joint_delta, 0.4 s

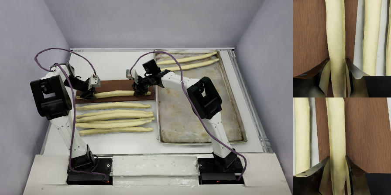R joints 36 135 101 -17 -39 -37, 397 105 42, 2 80 -60, 100 -3 -1, 28. L joints 17 122 89 -67 43 103, 378 329 39, 7 -68 -73, -99 -12 2, 27. Camera -109 45 859, 50 -1 -87, -1 -100 1

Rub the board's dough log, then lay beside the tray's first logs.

R493527534493501492485 L494533539506503494485
